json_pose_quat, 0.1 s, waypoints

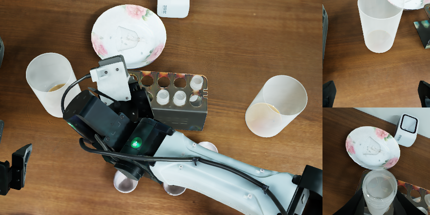R 320 51 209, 86 3 -51, 17 -95 24, 28. L 193 270 196, 75 -17 -64, -22 -98 0, 86. Camera 4 3 856, 38 -4 -92, 1 -100 4
{"right": {"position": [0.320, 0.051, 0.209], "rotation": [0.061, 0.858, 0.137, 0.491], "gripper": 0.028}, "left": {"position": [0.193, 0.270, 0.196], "rotation": [0.048, 0.899, -0.101, 0.424], "gripper": 0.086}}

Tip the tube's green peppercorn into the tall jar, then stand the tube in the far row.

{"right": {"position": [0.318, 0.042, 0.209], "rotation": [0.095, 0.849, 0.131, 0.503], "gripper": 0.023}, "left": {"rotation": [0.048, 0.898, -0.105, 0.425], "gripper": 0.087}}
